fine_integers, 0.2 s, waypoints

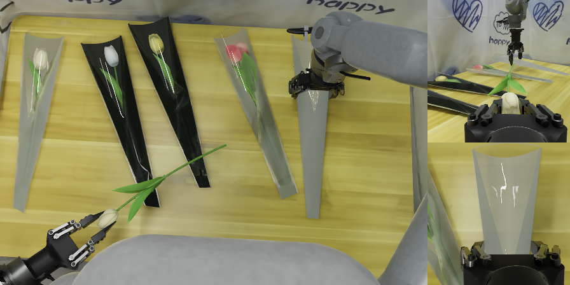R 492 -242 38, -1 -1 -100, 2 -100 1, 78. L 179 194 120, 64 -73 -24, -75 -66 0, 29. Camera 107 -29 1122, 24 1 -97, 5 -100 0
49230,-24165,3754,31348,255,-137,7782,17905,19366,12022,19490,-8861,15186,2934

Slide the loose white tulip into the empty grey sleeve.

49577,-24217,8123,31382,222,3,7492,17902,19369,12016,19483,-8859,15196,2558
